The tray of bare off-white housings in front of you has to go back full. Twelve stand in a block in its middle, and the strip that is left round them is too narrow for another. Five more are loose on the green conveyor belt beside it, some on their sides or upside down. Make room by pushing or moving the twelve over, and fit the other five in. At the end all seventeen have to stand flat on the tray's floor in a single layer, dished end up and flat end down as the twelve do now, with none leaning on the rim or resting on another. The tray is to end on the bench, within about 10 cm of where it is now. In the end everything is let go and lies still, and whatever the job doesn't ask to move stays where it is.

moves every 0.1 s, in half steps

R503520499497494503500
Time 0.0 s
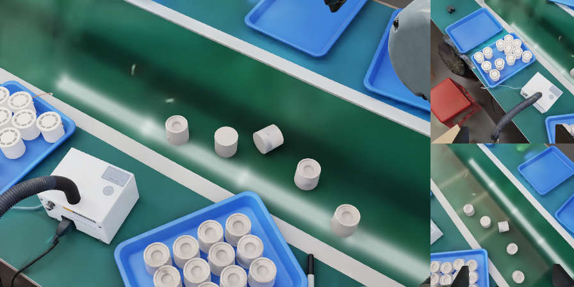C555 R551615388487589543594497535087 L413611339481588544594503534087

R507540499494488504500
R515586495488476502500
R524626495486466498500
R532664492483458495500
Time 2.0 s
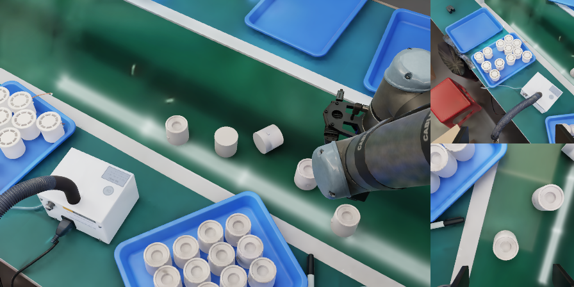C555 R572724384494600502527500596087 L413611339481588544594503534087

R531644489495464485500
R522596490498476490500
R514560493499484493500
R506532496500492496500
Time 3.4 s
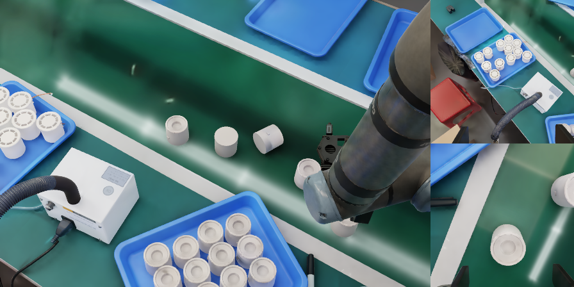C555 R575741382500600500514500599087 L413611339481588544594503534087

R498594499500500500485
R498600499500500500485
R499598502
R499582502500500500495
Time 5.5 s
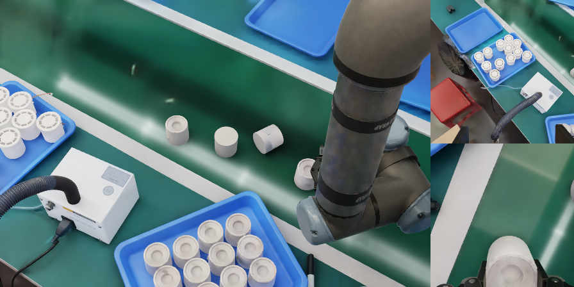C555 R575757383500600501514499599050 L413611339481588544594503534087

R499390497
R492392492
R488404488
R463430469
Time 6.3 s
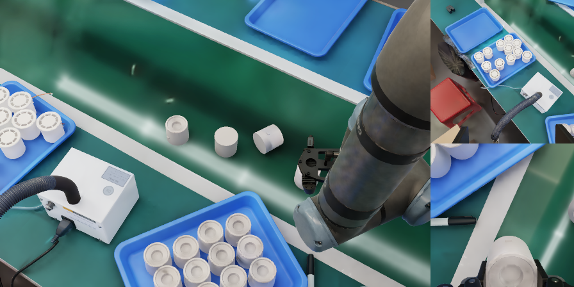C555 R564741374500600500512500599050 L413611339481588544594503534087

R352488381500492500490
R372492396500494500490
R394494412
R430496440
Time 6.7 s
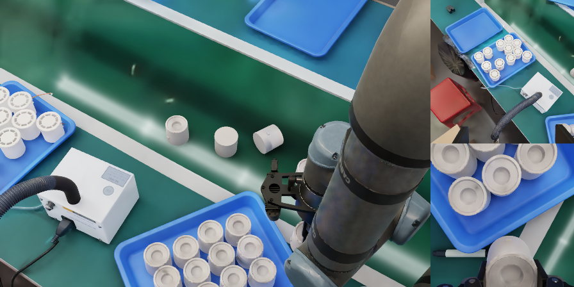C555 R549740363500600500510500600050 L413611339481588544594503534087

R457498462
R478498480
R489498491
R495498496
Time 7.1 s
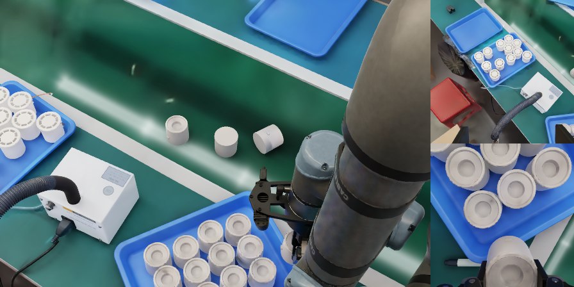C555 R544739358500600500509500600050 L413611339481588544594503534087

hold
hold
hold
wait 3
R496522498
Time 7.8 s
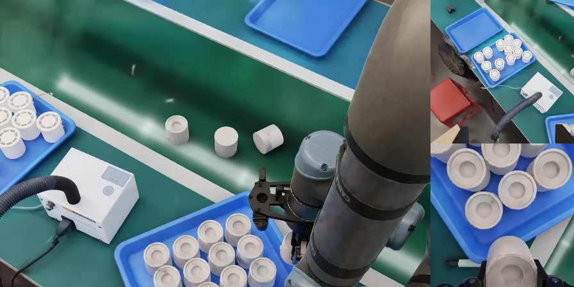C555 R544739358500600500509500600050 L413611339481588544594503534087

R491544496
R481558490
R471566486
R461552479
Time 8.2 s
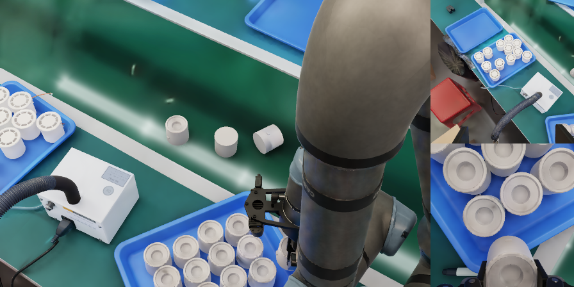C555 R542745357500600500509500600050 L413611339481588544594503534087

R452536475
R450524475
R450518475
R470530479
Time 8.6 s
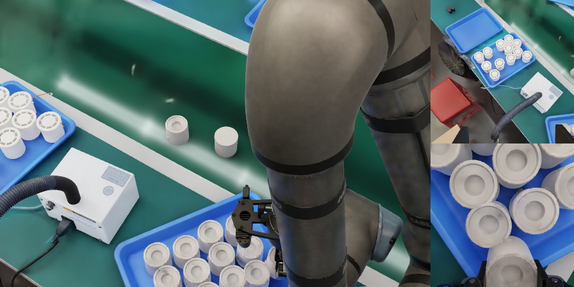C555 R536749354500600500509500600050 L413611339481588544594503534087

R489542480
R499548487
R505548489
R505536493
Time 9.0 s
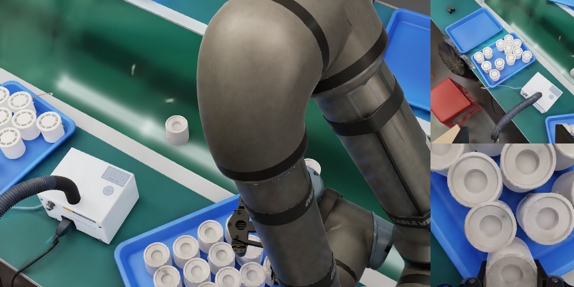C555 R535754353500600500509500600050 L413611339481588544594503534087

R504524495
R501514498500498500514
R498506499500498500512
R498504499500498500512
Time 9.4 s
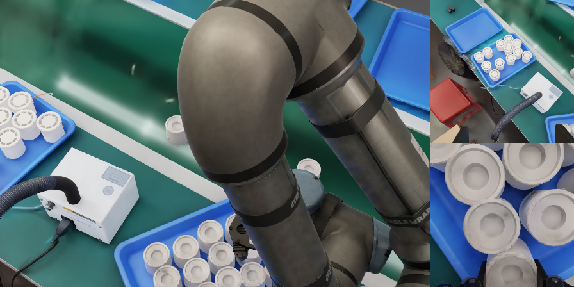C555 R536756352500600500509500600051 L413611339481588544594503534087

R497502501500500500512
R497502501500500500510
hold
hold
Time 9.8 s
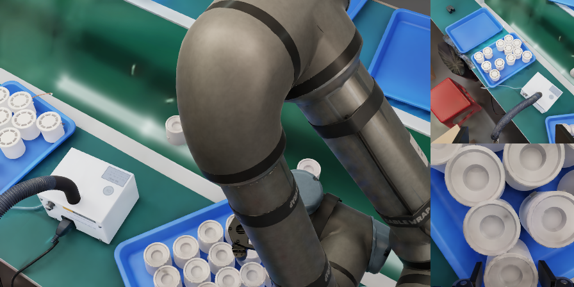C555 R536756352500600500509500600062 L413611339481588544594503534087

hold
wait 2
R503476499
R500452500
R503410503500498500525
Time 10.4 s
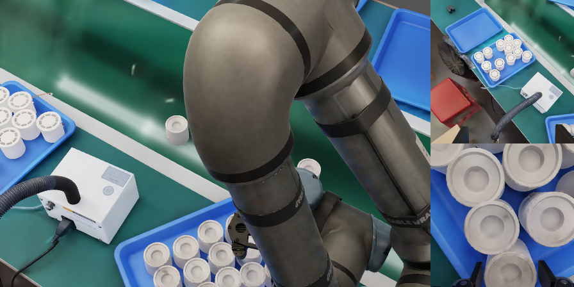C555 R535755352500600500509500600062 L413611339481588544594503534087

R504376506500498500525
R509384519500492500525
R517404531500488500525
R532440572500472500515
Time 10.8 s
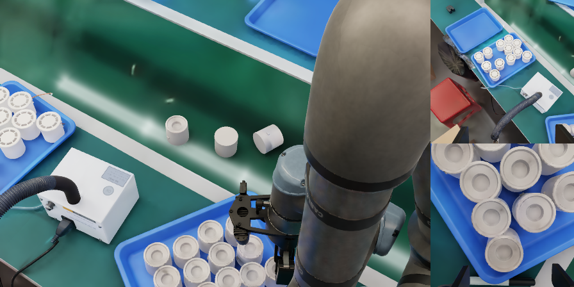C555 R536741354501600500506500600087 L413611339481588544594503534087

R543466609500458500500
R558486650499442502500
R569496681499432502500
R576502701499424502500
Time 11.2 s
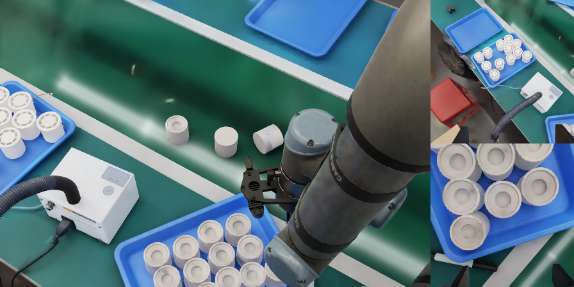C555 R542738370500600500485500599087 L413611339481588544594503534087

R583504711500420500500
R584506713500420500500
R586506714500420500500
R575506683500432500500
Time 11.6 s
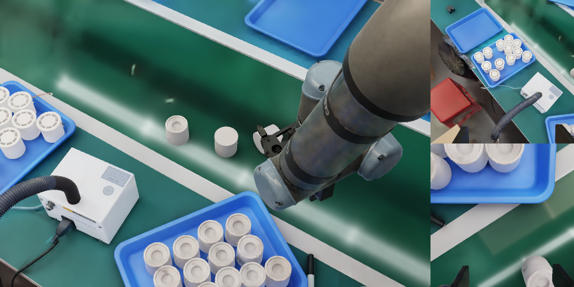C555 R551739396500600500453500588087 L413611339481588544594503534087

R564506653500442500500
R545504604500462500500
R530502563500476500500
R518502534500488500500
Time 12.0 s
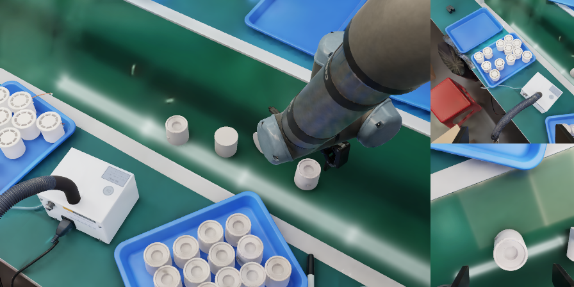C555 R557739410500600500437500578087 L413611339481588544594503534087

R510500517500494500500
R506500507
R503500503
hold
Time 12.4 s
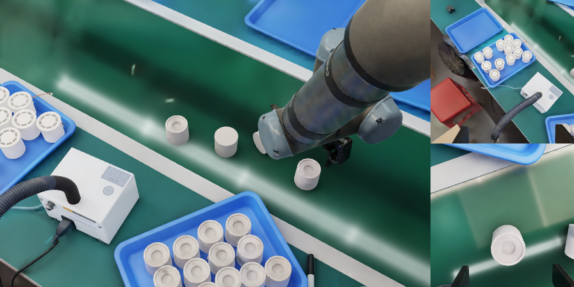C555 R558739412500600500436500577087 L413611339481588544594503534087

hold
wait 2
R500516500
R500532500
R500566500500500500485
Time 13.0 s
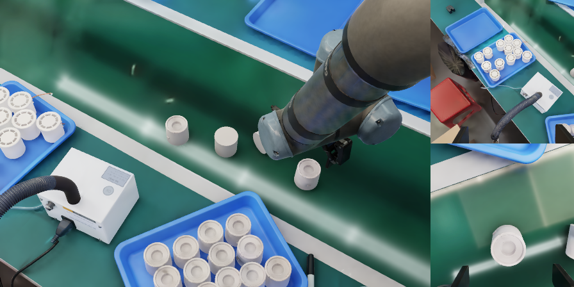C555 R558741412500600500436500577087 L413611339481588544594503534087

R500594500500500500485
R500600500500500500485
R500598500
R500582500502500501495
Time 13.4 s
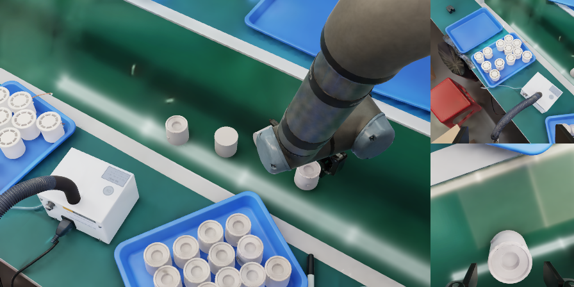C555 R558752412500600500436500577072 L413611339481588544594503534087

R500568500
R500548500
R500530500
R500514500500500500462
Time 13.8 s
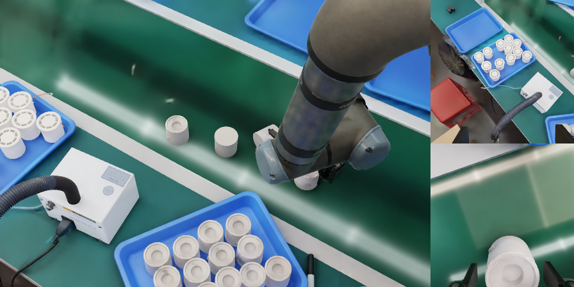C555 R558759412500600500436500577072 L413611339481588544594503534087

R500504500500500500462
R499500502500500500462
hold
R500498500500500500473
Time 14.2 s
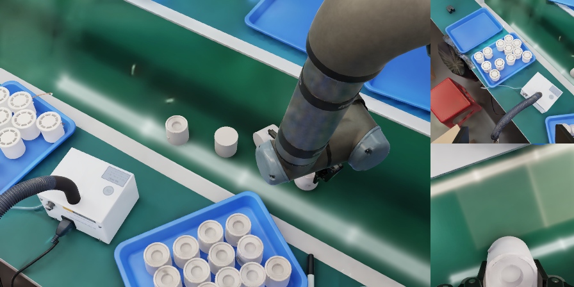C555 R558759412500600500436500577050 L413611339481588544594503534087

R500500500500500500484
R500500500500500500484
R500480500500500500484
R500460500
R498422499
R496388498
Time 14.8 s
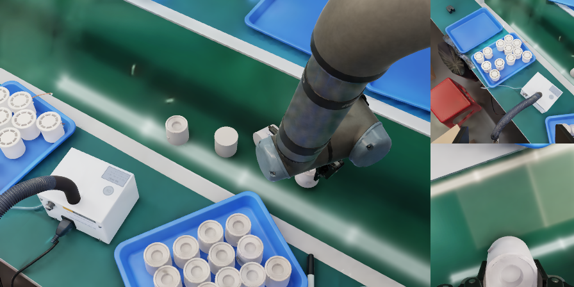C555 R558755412500600500436500577050 L413611339481588544594503534087

R488392493500496500490
R479404489500492500490
R449432476500480500490
R424454464500468500490
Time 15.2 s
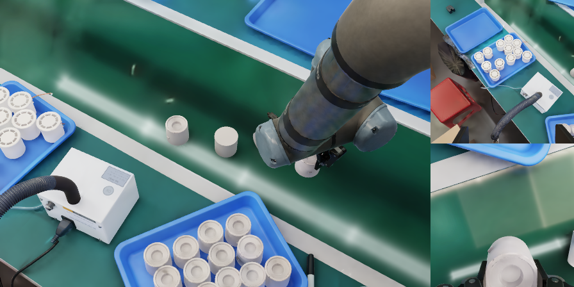C555 R555743411500600500433500574050 L413611339481588544594503534087

R385470447500454500490
R354480434500440500490
R333486423500432500490
R320488418500426500490
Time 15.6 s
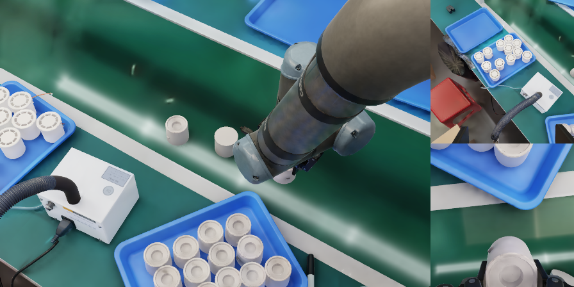C555 R539740404500600500418500558050 L413611339481588544594503534087

R316490416500426500490
R318492417500426500490
R346494428500436500490
R373496440500448500490
